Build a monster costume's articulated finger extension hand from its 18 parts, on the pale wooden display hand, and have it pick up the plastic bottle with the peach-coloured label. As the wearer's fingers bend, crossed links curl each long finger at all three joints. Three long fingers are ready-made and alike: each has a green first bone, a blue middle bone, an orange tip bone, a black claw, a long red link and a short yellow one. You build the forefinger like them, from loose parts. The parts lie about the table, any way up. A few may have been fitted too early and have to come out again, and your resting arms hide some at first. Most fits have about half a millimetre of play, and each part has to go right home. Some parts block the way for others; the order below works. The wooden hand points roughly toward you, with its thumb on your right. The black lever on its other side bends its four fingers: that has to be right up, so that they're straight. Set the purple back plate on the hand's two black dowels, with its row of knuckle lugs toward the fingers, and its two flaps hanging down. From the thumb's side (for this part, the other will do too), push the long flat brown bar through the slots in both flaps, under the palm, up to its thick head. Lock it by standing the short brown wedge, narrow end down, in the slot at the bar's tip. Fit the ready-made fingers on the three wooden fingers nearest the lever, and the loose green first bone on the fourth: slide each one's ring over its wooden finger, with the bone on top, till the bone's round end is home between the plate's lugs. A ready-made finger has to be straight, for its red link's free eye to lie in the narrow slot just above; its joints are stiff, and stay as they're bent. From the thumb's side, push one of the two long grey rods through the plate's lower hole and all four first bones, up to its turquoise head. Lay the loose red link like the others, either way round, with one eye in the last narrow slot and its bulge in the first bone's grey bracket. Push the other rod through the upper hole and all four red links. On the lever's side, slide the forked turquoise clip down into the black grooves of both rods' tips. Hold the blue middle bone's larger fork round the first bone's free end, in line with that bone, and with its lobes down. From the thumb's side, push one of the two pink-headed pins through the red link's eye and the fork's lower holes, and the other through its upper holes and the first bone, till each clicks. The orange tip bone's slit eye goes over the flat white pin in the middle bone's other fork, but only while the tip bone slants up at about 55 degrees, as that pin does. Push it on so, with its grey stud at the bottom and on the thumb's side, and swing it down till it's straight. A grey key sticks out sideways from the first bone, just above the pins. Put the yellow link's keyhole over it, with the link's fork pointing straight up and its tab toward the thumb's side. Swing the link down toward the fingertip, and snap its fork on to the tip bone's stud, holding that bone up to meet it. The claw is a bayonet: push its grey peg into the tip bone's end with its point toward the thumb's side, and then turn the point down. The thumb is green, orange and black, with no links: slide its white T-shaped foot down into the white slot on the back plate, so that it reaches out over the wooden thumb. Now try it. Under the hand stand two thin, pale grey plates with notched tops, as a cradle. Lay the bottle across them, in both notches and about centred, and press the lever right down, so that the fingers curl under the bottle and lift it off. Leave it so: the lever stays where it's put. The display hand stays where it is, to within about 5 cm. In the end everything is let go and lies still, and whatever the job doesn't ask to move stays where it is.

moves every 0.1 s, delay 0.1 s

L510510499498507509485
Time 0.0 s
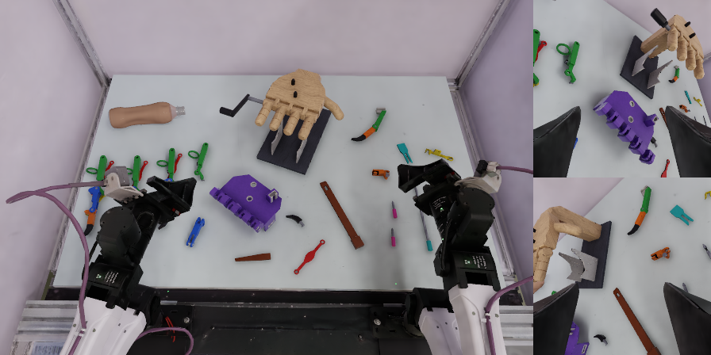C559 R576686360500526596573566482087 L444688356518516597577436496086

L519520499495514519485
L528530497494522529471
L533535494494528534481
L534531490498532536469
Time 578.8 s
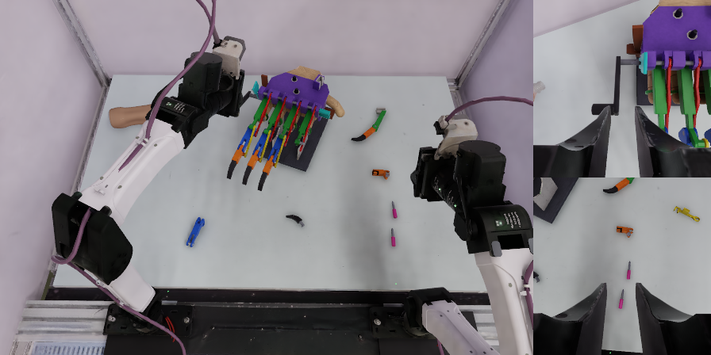C559 R572674354493557582600503506028 L475672404529549583594502466023

L467531476489501508500
L475522481492501506500
L475524479491501506500
L475526477491501506500
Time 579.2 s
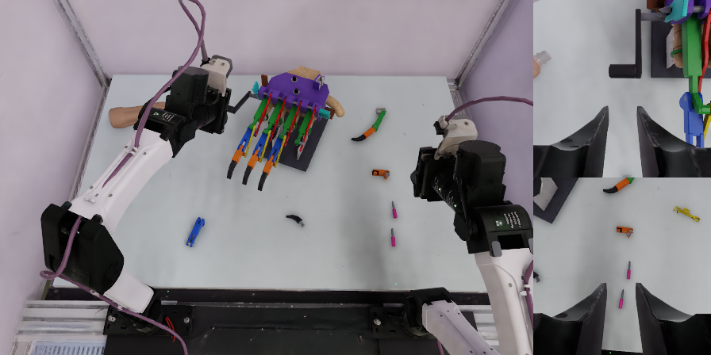C559 R572674354493557582600503506028 L466681398524558578594505467027

L472531473489501506500
L476525477490501505500
L477524476490501505507
L477525474490502505507
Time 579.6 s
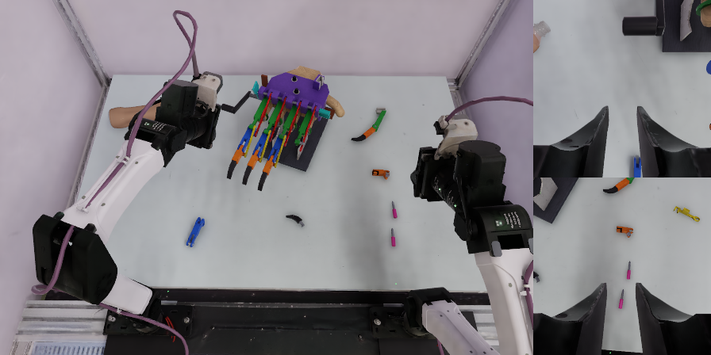C559 R572674354493557582600503506028 L458688391521565573594507467028

L474531469488502505505
L478526474490501504500
L480525473490501504500
L481526470489502504500
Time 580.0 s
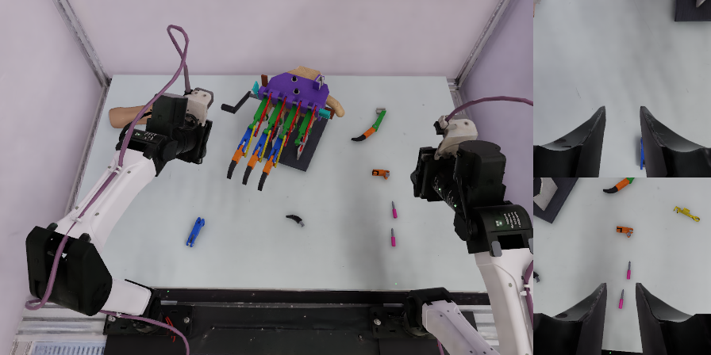C559 R572674354493557582600503506028 L452695384518572567594507467033

L478531465487502504500
L481525471489501503500
L485526469488501503500
L487528467487502502500
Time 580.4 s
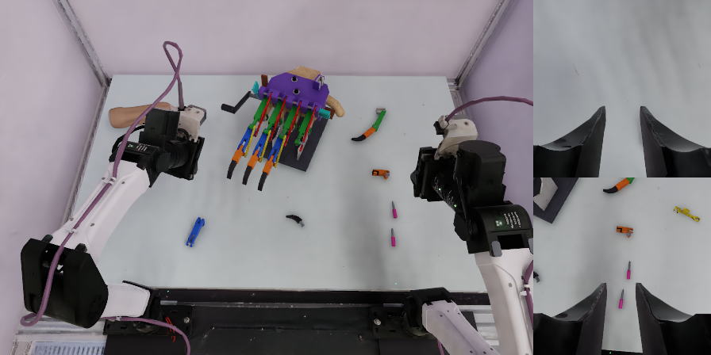C559 R572674354493557582600503506028 L446702376516578560594507466033

L486533461484502503500
L487527466486501502500
L492527465485501502500
L496528463483501502500
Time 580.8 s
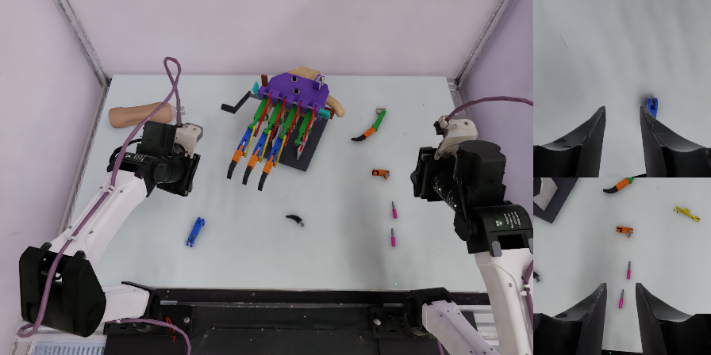C559 R572674354493557582600503506028 L443709367514584552594506466033

L497531460482501502500
L499525467484501502500
L504521471485500502500
L509517474486500502500
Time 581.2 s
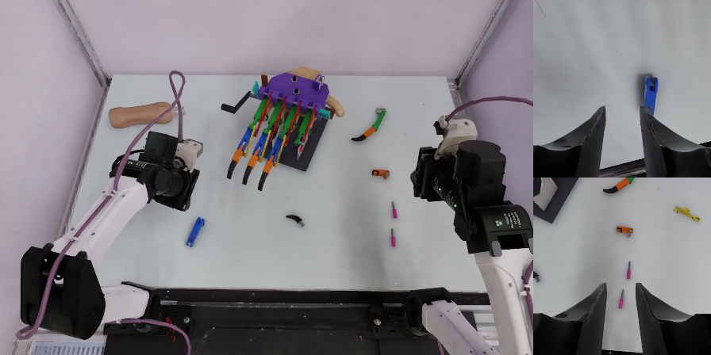C559 R572674354493557582600503506028 L441716359512590541593504465033

L510518475485499503500
L507520475484498504500
L502518479486497504500
L500516481487497505500
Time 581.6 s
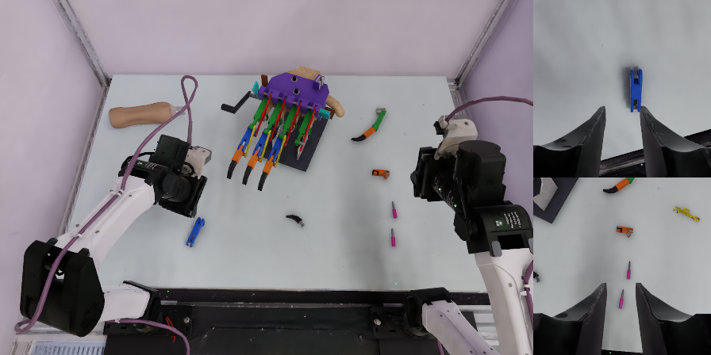C559 R572674354493557582600503506028 L445718354512593534593501463033

L500513482489497505500
L500514482489498505500
L500514482489498505500
L499514483489498505500
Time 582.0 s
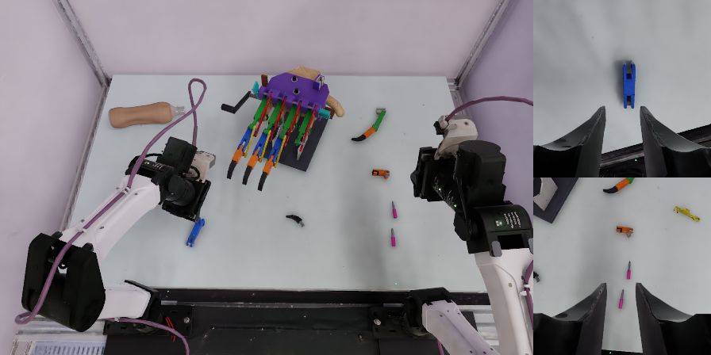C559 R572674354493557582600503506028 L447720352510595530593501463033

L499514482488498505500
L498512484490498505500
L497510486491498504500
L496508488493498504500
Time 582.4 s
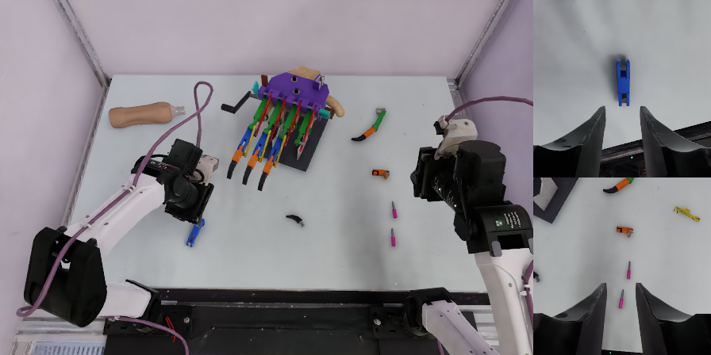C559 R572674354493557582600503506028 L448721350509596526593501463033

L495508489493499504500
L495507489493499504500
L495507489493499504500
L496507491494499503500
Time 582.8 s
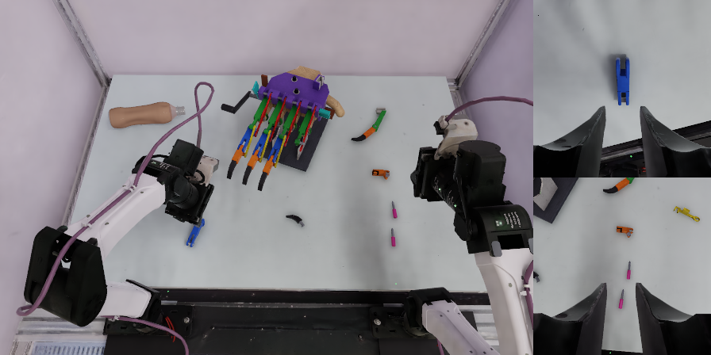C559 R572674354493557582600503506028 L447722349508597525593502464033

L497504494496499502500
L498502497
hold
hold
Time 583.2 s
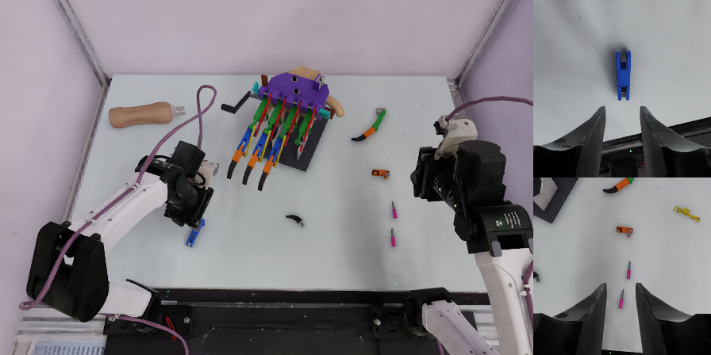C559 R572674354493557582600503506028 L446723347505598520594502465033

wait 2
L501511502500500501500
L503520503
L503521504
L505520508
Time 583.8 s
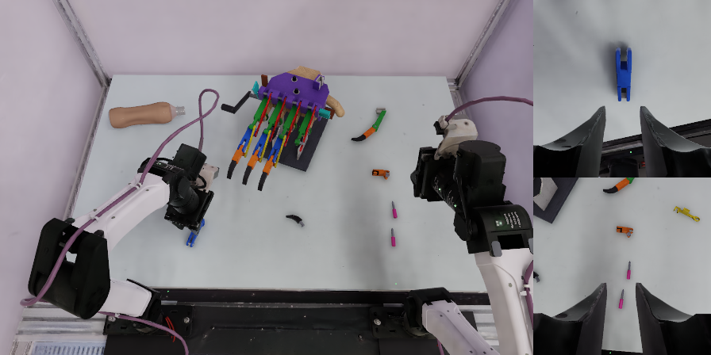C559 R572674354493557582600503506028 L446727346503598517594503465033

L506515513504500499500
L506515514504501499500
L506511512504501499500
L505510511504501499500
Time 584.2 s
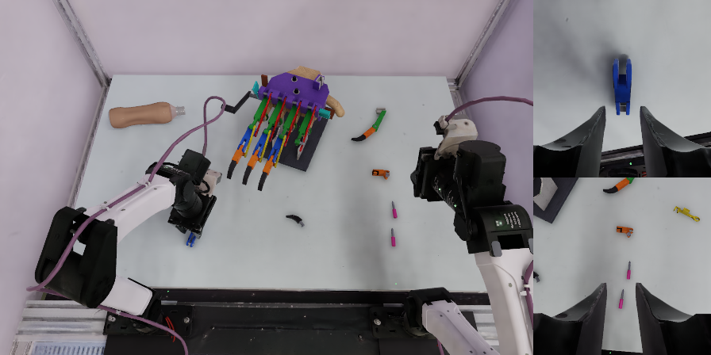C559 R572674354493557582600503506028 L446732346502599516593503465033

L505508510504501499500
L504508510504500499500
L504508509504500499500
L504508509504500499500
